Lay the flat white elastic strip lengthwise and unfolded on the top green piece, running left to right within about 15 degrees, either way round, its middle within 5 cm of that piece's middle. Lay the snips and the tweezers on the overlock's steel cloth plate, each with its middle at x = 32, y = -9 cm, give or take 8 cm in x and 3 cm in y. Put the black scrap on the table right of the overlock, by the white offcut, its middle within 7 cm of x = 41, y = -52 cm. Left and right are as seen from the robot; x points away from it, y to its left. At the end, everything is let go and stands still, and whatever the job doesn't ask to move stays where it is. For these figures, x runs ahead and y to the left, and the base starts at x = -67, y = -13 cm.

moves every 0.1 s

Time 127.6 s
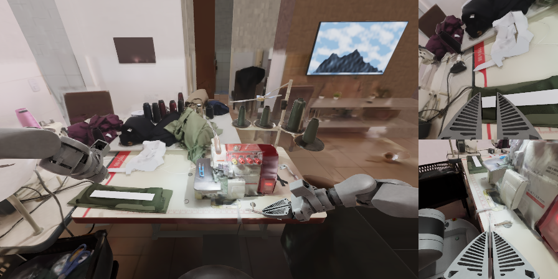C530 R552657363428566524533501595006e627561269 L383627389469574560590543494030e382509278 E500530

R481458509
R475454509
R474453509
R473452508
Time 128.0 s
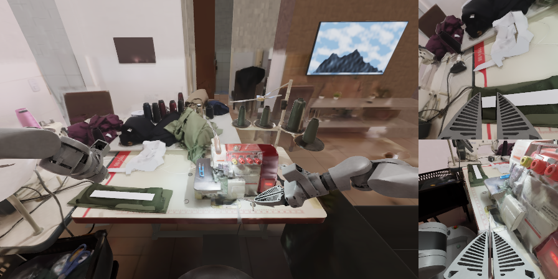C530 R543640365428565524533501594006e629555269 L383627389469574560590543494030e382509278 E500530

R473453508
R473455507
R474456507
R480464506501499500495
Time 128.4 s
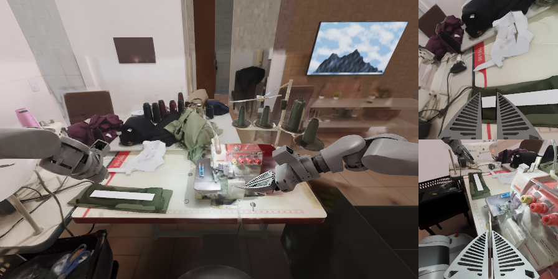C530 R533624367429566524533501594006e630551271 L383627389469574560590543494030e382509278 E500530

R485472505
R490484503
R495492502
R498496502
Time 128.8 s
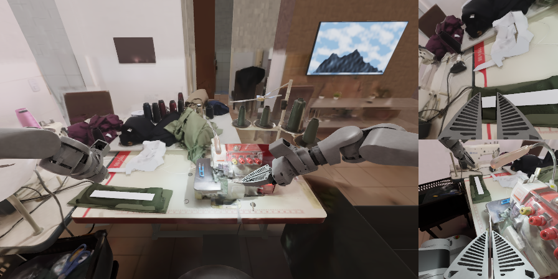C530 R530620368429566524532500595006e629550273 L383627389469574560590543494030e382509278 E500530

R498496502
R498496502
R499497501
hold
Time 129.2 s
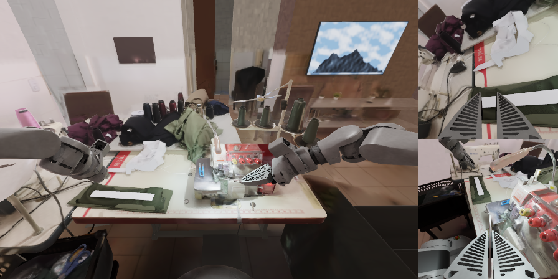C530 R529619368428565524532500595006e629550274 L383627389469574560590543494030e382509278 E500530

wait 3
R497502501e499502501
R488508502e496507505
R474518501501500500495e492516510
R461526500502500499495e487524514
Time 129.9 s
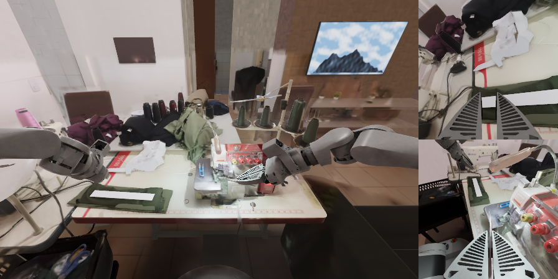C530 R523622371429565527534498594006e627555276 L383627389469574560590543494030e382509278 E500530

R448531497502500499495e482533516
R437530496503501501495e475541515
R429527494504503503495e469548511
R425522492504505504495e463553505
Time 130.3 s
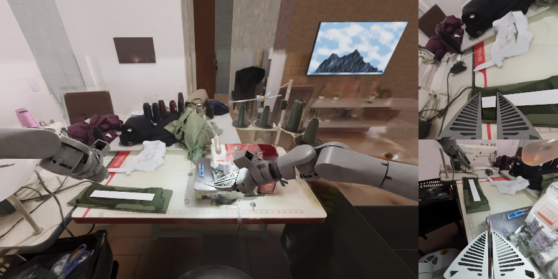C530 R499630374430561536539491592006e617570281 L383627389469574560590543494030e382509278 E500530

R426513492504508506495e456556498
R432504494504512508495e451557489
R443497497503515508495e446556480
R458492500502518509495e443552471
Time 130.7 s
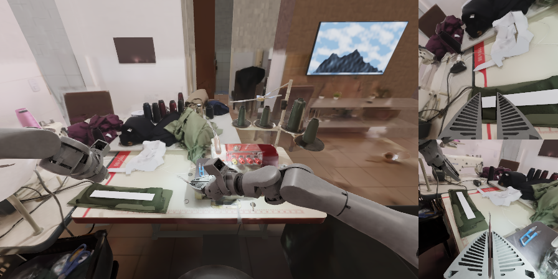C530 R478629377433553552554488583006e601589279 L383627389469574560590543494030e382509278 E500530

R475490503500521509495e441545464
R495493505498524508495e441537459
R512497506496525507495e443529456
R526504503494525505495e447521456
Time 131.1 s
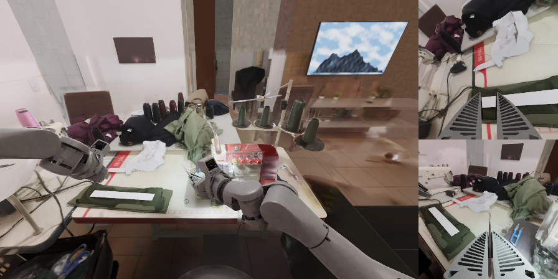C530 R477624383450546573580494559006e578604265 L383627389469574560590543494030e382509278 E500530

R536511498493525503495e452513458
R539515494493522502495e459507462
R537517492493518501495e467503468
R529516491494514500495e475501476
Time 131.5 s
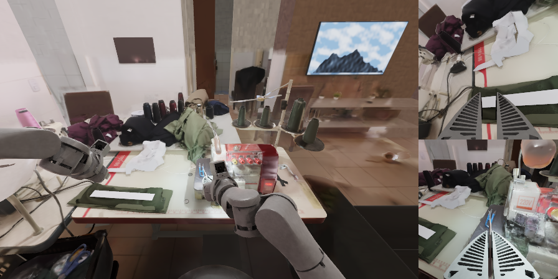C530 R495629384476552582596500529006e561608251 L383627389469574560590543494030e382509278 E500530

R517511493496508500495e485500485
R507505496498503500495e494500492
R502502498
R501502499
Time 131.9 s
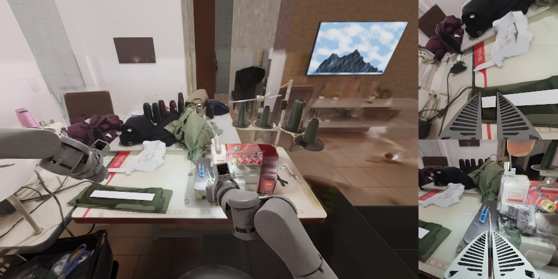C530 R498630383479554581597501524006e557608248 L383627389469574560590543494030e382509278 E500530

R501502499
R501502499
R501502499
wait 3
R499501501
R498501503499502500495
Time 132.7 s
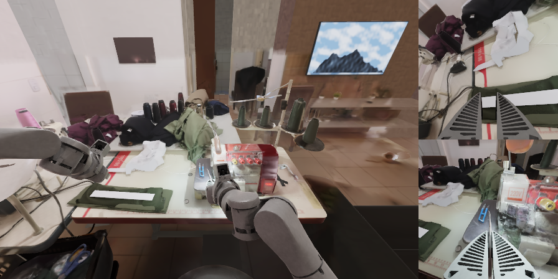C530 R499631383480555581597500523006e557608248 L383627389469574560590543494030e382509278 E500530

R497501505
R496500506499502500495
R497501506
R497500505499502500495
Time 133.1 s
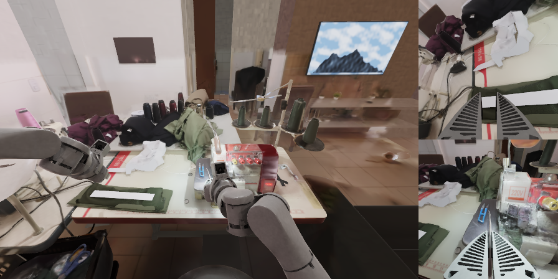C530 R498632384482556581598501521006e553608249 L383627389469574560590543494030e382509278 E500530

R498500505
R497500505499502500495
R497500506498502500495
R496500505498502500495
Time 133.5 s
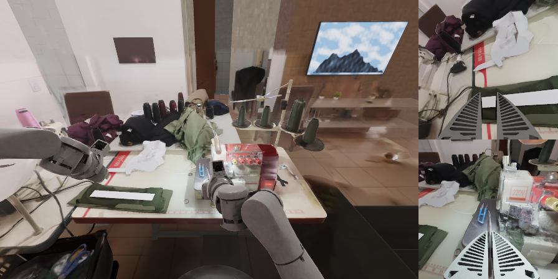C530 R497632386485558580598501518006e549607251 L383627389469574560590543494030e382509278 E500530

R497500506
R498500506499502500495
R498500506499502499495e484496503
R498500506499502499495e483495503
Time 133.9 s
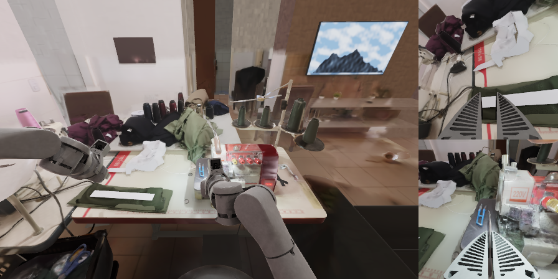C530 R497633388488559580599500515006e544605253 L383627389469574560590543494030e382509278 E500530

R495501505498502501495
R497501505
R499499506499502500495
R500500506499503499495
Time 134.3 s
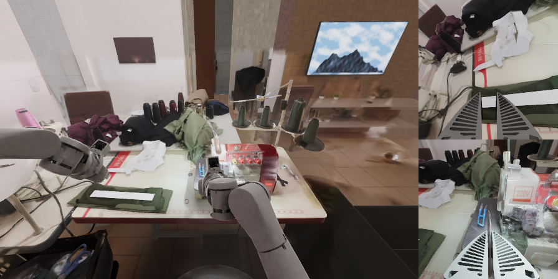C530 R495633389489561579599502513006e540604254 L383627389469574560590543494030e382509278 E500530

R498500506
R497500506499502500495
R498499506
R498499507499502500495
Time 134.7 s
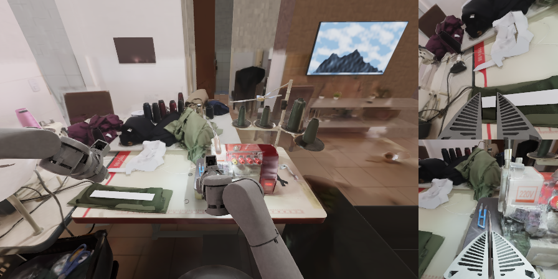C530 R494634391492562578600501510006e536603256 L383627389469574560590543494030e382509278 E500530

R500499507499503499495e487494505
R498499507
R497500505499502500495
R498500506498502500495
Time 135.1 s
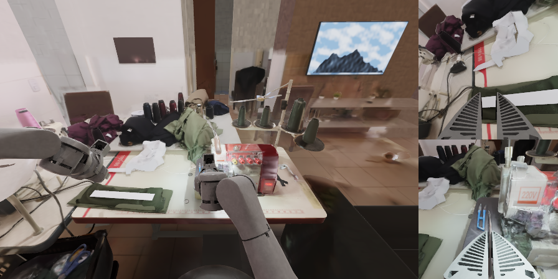C530 R494635393495564577600501506006e533601257 L383627389469574560590543494030e382509278 E500530

R498499507499502500495
R498499505
R500499505
R500500506500501500495
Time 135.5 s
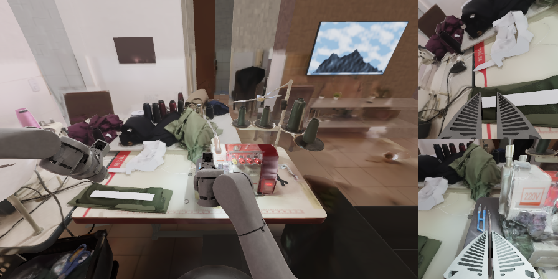C530 R493635395496565576600501505006e531600259 L383627389469574560590543494030e382509278 E500530

R500500506
R500500507
R500500507
R500500507500501500495
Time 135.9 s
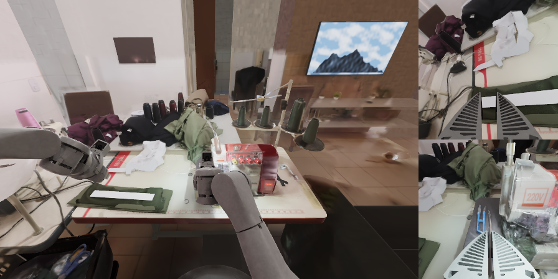C530 R493636397496565576600501504006e530599260 L383627389469574560590543494030e382509278 E500530

R500500506
R500500504
R500501503
R500501503
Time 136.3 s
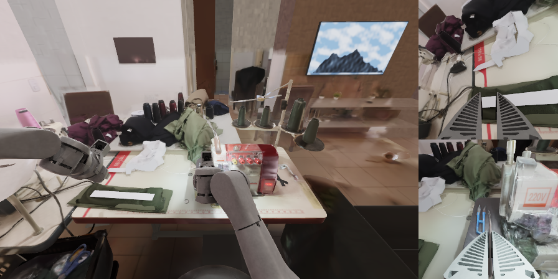C530 R493637397497565576600501504006e530599261 L383627389469574560590543494030e382509278 E500530

R500501502
hold
hold
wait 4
R500499501500500500514
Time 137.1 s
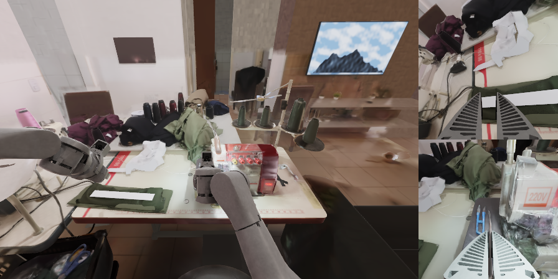C530 R493637398497565576600501504006e530599261 L383627389469574560590543494030e382509278 E500530

R500499500500500500510
R500500500500500500508
hold
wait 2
R499493494
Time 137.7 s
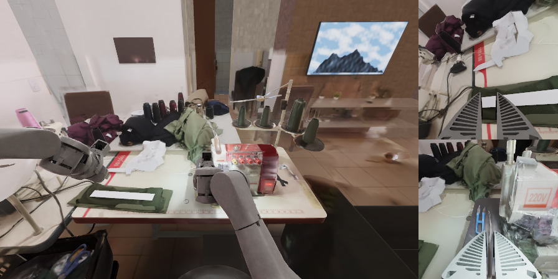C530 R493637398497565576600501504014e530599261 L383627389469574560590543494030e382509278 E500530

R499486488
R497480477502497500500
R495478468504495501500
R496478461504495501500
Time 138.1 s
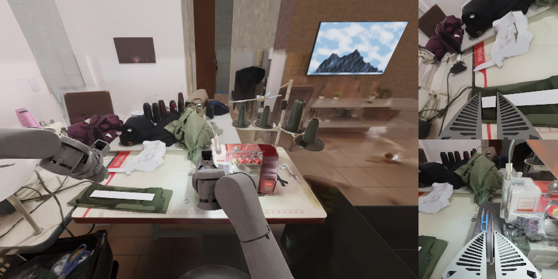C530 R492627389493561579600501508014e531600254 L383627389469574560590543494030e382509278 E500530

R495479458504495500500
R494480460504495500500
R496481462504495500500
R498485470503496500500e508502470
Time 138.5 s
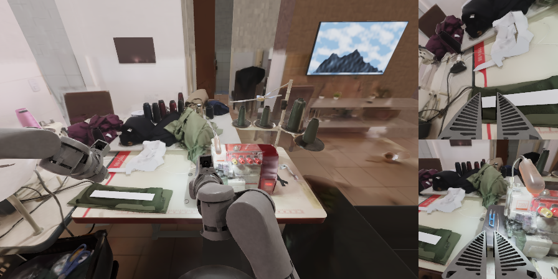C530 R489617374487556582599501515014e536603243 L383627389469574560590543494030e382509278 E500530

R499490477502497500500e505500475
R497497486
R499501494
R500502498
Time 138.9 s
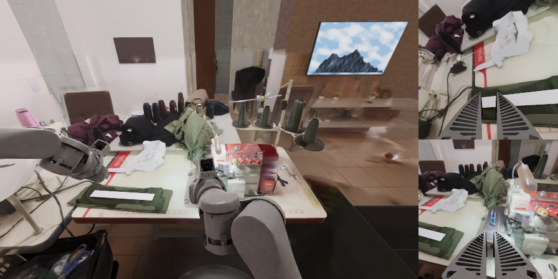C530 R489615370485554583599501517014e537603238 L383627389469574560590543494030e382509278 E500530

R499501498
R499501498
hold
hold
hold
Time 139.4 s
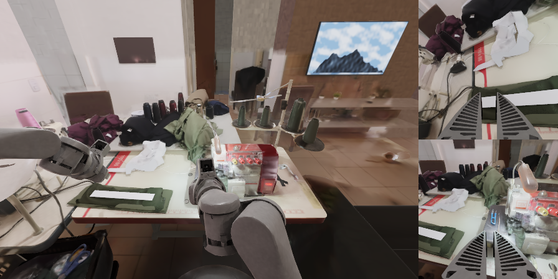C530 R489616370485555582599501517014e537603237 L383627389469574560590543494030e382509278 E500530

hold
hold
hold
hold
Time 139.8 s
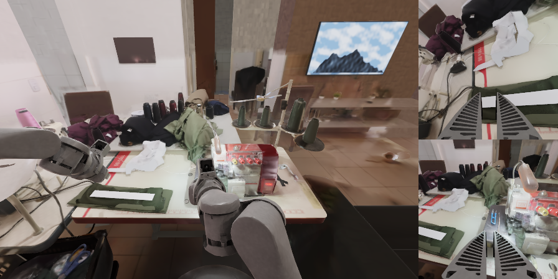C530 R489616370485555582599501517014e537603237 L383627389469574560590543494030e382509278 E500530

hold
hold
hold
hold
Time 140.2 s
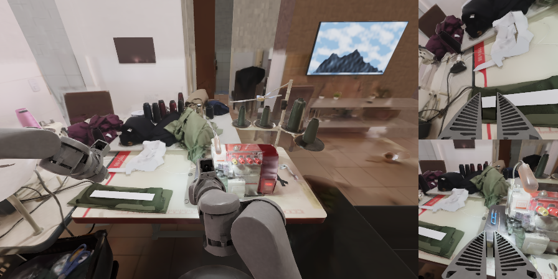C530 R489616370485555582598501517014e537603237 L383627389469574560590543494030e382509278 E500530

hold
hold
hold
hold
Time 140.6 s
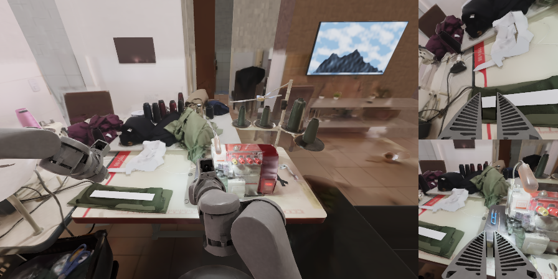C530 R489616370485555582598501517014e537603237 L383627389469574560590543494030e382509278 E500530

done
